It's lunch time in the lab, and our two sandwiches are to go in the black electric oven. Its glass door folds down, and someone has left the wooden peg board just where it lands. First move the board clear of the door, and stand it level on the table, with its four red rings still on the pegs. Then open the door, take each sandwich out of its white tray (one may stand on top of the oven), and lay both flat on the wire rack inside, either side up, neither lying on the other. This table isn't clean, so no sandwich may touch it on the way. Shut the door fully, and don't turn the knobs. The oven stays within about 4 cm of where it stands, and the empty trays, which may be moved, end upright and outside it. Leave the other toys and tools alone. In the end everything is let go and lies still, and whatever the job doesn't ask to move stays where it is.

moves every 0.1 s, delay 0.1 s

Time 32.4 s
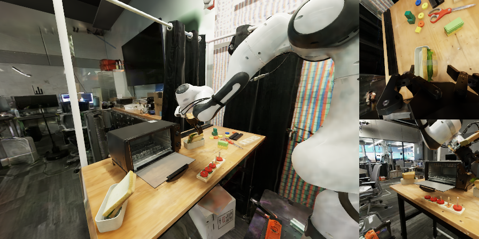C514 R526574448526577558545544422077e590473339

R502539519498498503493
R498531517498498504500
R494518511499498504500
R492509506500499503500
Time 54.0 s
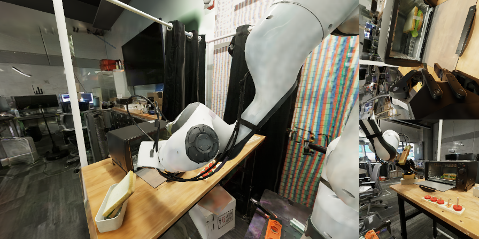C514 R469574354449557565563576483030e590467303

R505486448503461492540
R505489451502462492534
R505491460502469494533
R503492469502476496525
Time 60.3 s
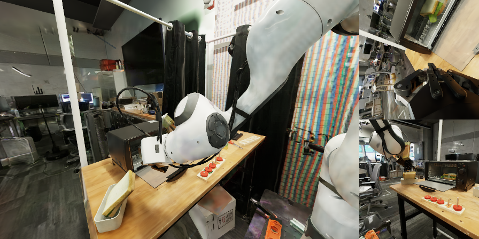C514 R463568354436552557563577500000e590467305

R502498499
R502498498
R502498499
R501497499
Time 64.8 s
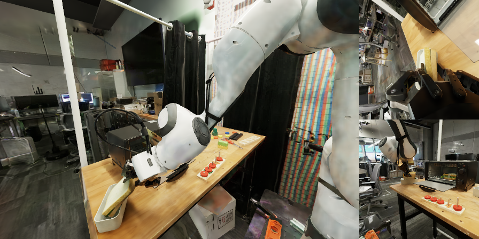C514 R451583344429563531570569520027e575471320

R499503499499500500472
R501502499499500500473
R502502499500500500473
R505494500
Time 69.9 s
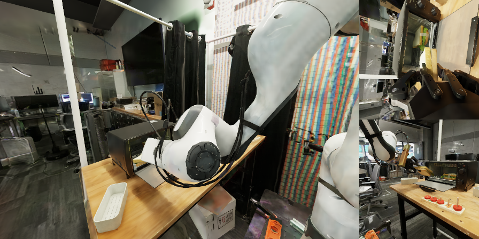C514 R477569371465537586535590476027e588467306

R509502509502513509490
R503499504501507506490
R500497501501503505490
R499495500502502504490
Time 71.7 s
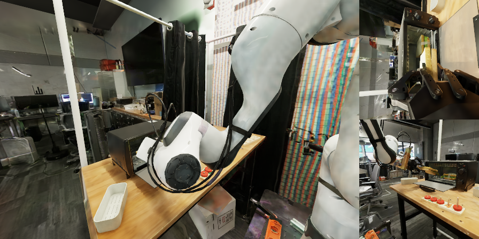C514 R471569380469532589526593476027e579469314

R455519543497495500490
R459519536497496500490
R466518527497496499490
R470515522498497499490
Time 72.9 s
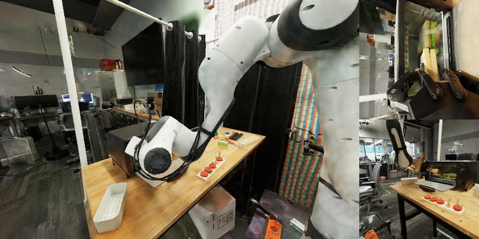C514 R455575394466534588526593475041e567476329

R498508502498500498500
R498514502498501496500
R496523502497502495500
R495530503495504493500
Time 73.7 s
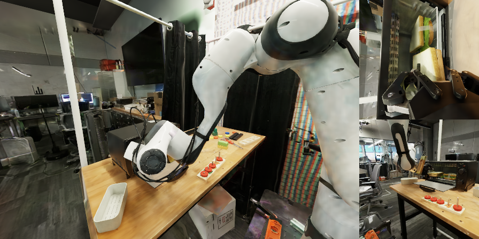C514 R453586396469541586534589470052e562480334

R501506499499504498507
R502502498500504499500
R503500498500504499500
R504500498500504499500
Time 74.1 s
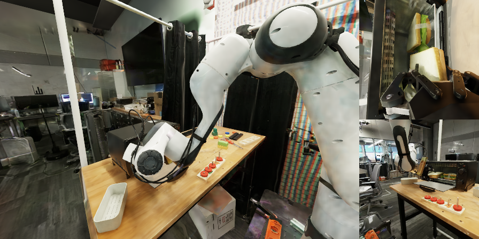C514 R452587397471542586535588469059e561481335

R503500497
R502501498
hold
hold
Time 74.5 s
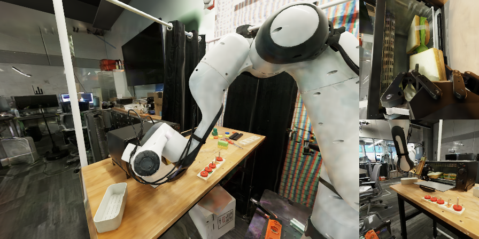C514 R453587396473542587535588468059e560481335

R509500494
R516499486
R527499476
R536496469
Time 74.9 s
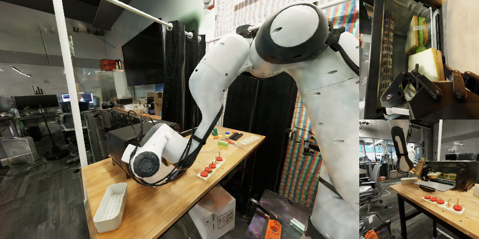C514 R455589393474543586536587467059e561480333

R540492467501500502489
R541492468501500502490
R534492478501500503460
R525492487501500503460
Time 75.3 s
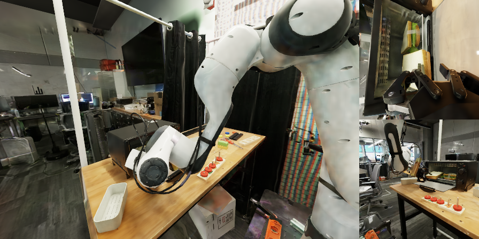C514 R462589386474543586536587467046e564478330

R517492494501500503460
R512493496501500503463
R510494496501500502473
R508494497501500502481
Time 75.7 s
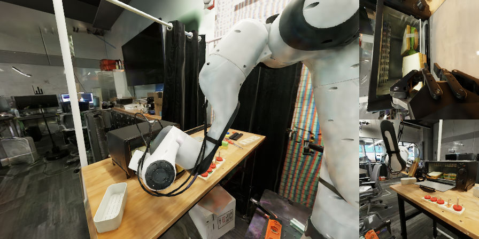C514 R465588385474543587535588468004e566476327

R505495498501500502491
R503496499
hold
hold
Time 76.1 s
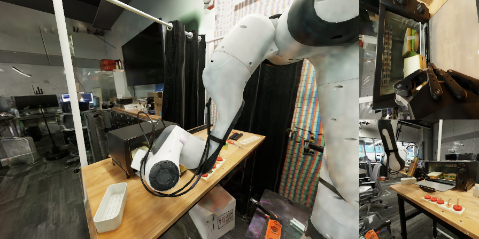C514 R467586384473542587534589468000e568475326

R498501501
R497502501
R497502501
R497502501
R497502501
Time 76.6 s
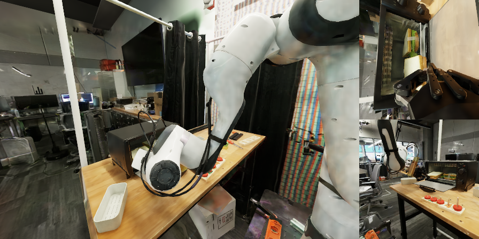C514 R467586384473541587534589468000e568474325

R497502500
R498502500
R498502500
R493503506
R488503511
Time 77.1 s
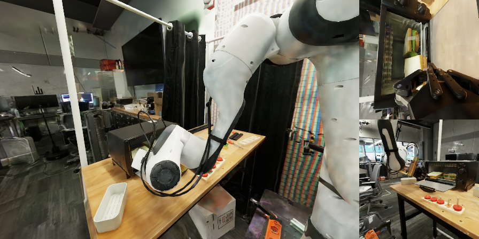C514 R467586384473541587534589469000e568475326

R483503517
R479503520
R478504521
R478504521
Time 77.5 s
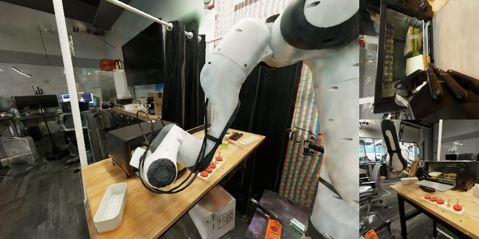C514 R463586389473541587532589469000e566476329

R478504520499499497500
R478503520499499497500
R478503520499499497500
R477504520499499497500
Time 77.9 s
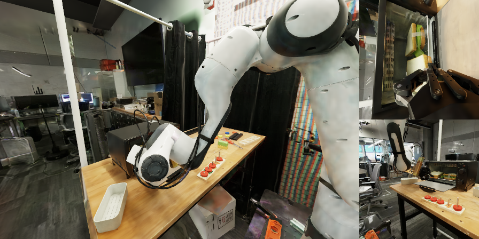C514 R458586394473540587532589468000e563479332

R478504518499498497500
R479505517499498497500
R484504512499498497500
R488504508499498497500
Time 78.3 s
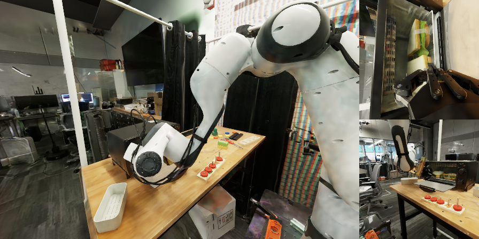C514 R454586398474540588532589468000e561481335

R491504504499498498500
R493503503499498498500
R493503502499498498500
R494503502499498498500
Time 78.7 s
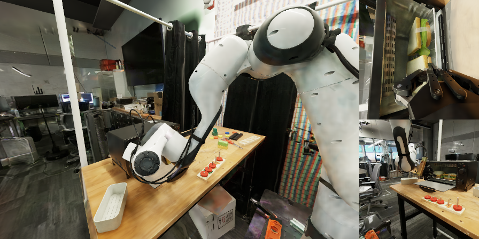C514 R453586399474540588532589468000e560482336

R494503502499498498500
R495502501
R497501500
R498501498
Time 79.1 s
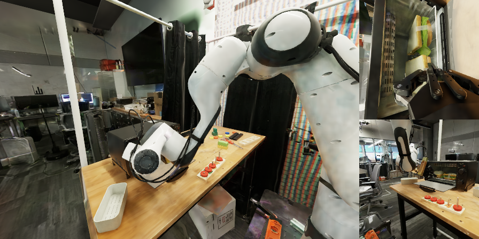C514 R452587400473542587534588468000e559483337

R499500498
R500500498
hold
hold
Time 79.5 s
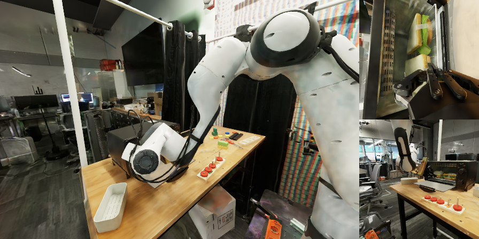C514 R451587399473542587534588468000e559483336

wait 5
R509496493
R516493487
R530487473
R543480462
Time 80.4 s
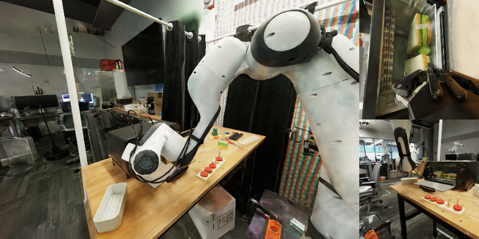C514 R452587398472542587535588469000e561481334

R553477450497500499500
R559476443496500498500
R562481434492499495500
R563487428488498491500
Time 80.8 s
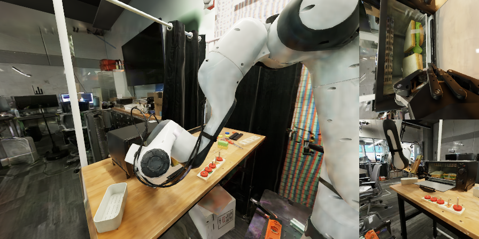C514 R463584383472548583538585464000e569474325

R561492426486496488500
R559493428486495488500
R551500441489496489500
R544507453491497491500
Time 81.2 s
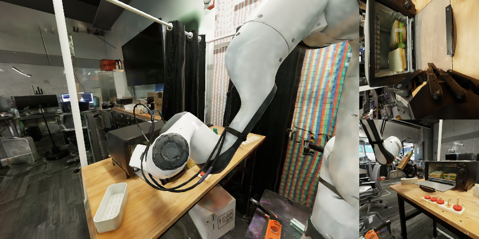C514 R475584360474564572549573452000e581468312

R533523470494498493500
R523537483496499495500
R514546494498500497500
R506551500
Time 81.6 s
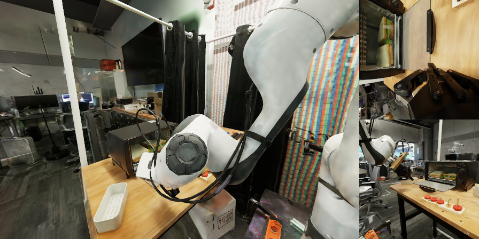C514 R482591352475569568555568451000e584468308

R497543507
R490533514499503499500
R482518519500503500500
R479509521500503501500
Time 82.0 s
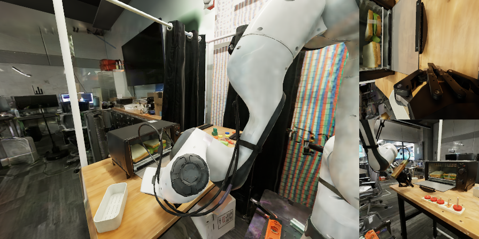C514 R481601354476571567556566450000e577470315

R484505516501503501500
R491504511
R495493508
R496481508
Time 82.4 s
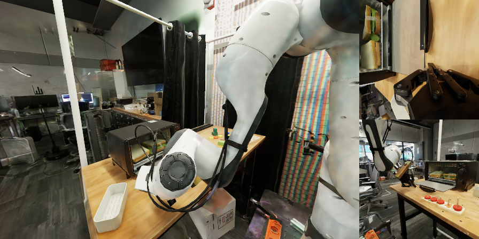C514 R477603357476571566555566449000e573471319

R494462511
R490444514
R484428520503501501500
R479418525504500503500
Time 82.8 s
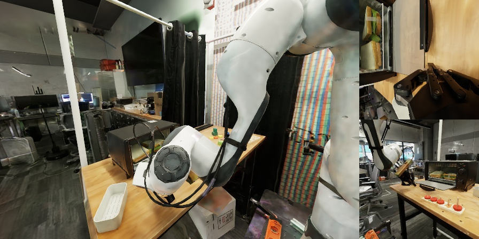C514 R476597357479573565556564447000e576470317

R474418531504500503500
R473424533504500502500
R470436536
R469447537
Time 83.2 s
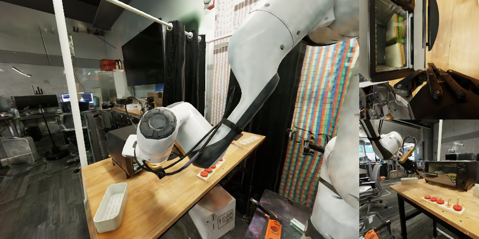C514 R467575365476570567555567450000e581468312

R466457540
R462465542
R462477541
R463486538499502498500
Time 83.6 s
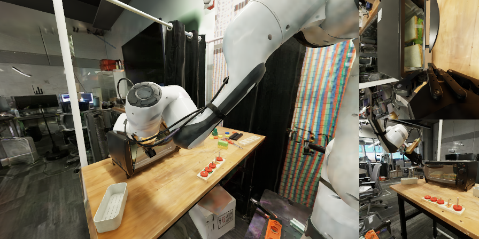C514 R456562377474568568554569452000e579469316

R469495531498502498500
R475500525498502498500
R481502520499502498500
R485503516499502498500
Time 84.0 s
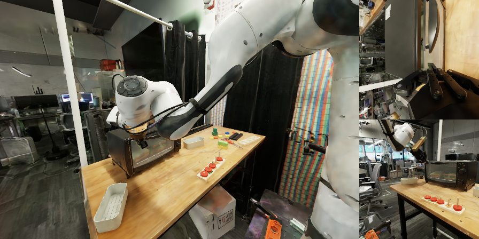C514 R449560383474569568554568451000e574471322

R490504511499502498500
R495503508
R497503506
R497503506
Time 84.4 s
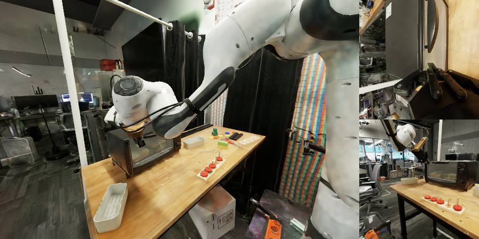C514 R447560385475569567554568450000e572472324

R497503506
R497503506
R504500499
R512497493
R527489486501501500520
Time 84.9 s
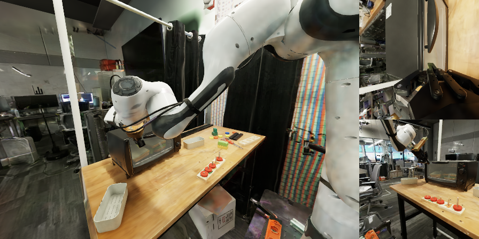C514 R447560385475569568554568450000e573472323

R542482479503501502520
R559474479507501506540
R571469482510501509540
R570473488510502510540
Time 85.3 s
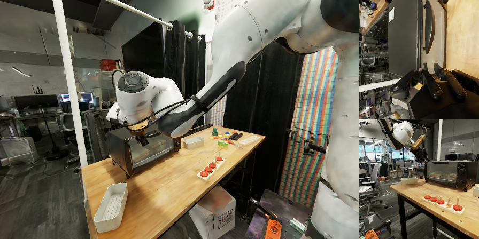C514 R456553380471565571551573454033e582469314

R564478493509503509540
R548488495506503506540
R533496496503502504534
R521500497502502503525
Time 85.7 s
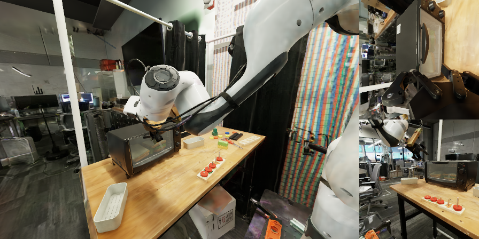C514 R467548379469559575547578458068e591467304

R515503499501501502517
R512503500500501502508
R511503500
R510501500
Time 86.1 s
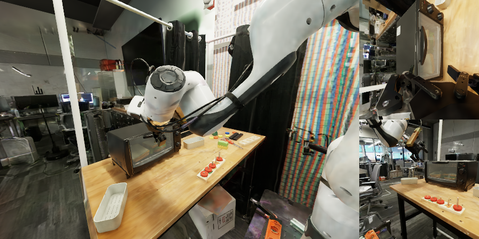C514 R468549379468559574546578458080e593466302

R508499499
R505498499
R502498499
hold
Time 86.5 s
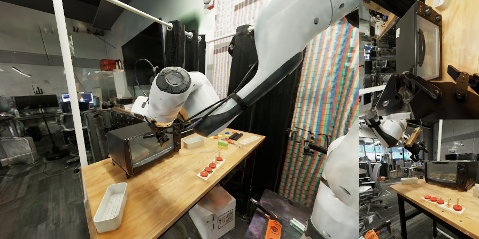C514 R470549379468558575545579458080e594466301

hold
R498501500
R498502500
R498502500
R498502500
R498502500
R498502500
R498502500
R498502500
R498501500
R498501500
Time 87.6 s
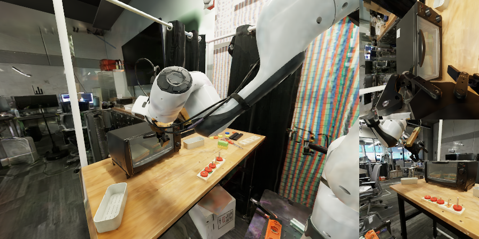C514 R471549379468558575545579458080e594466300

R498500500
R498499500
R498499500
R498499500
R498499500
R498499500
hold
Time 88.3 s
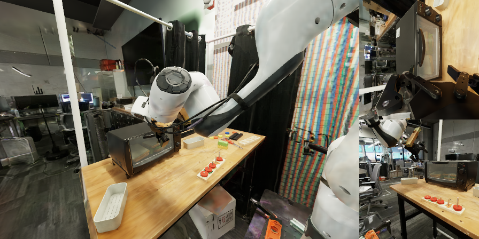C514 R470549379468558575545579458080e594466301

done
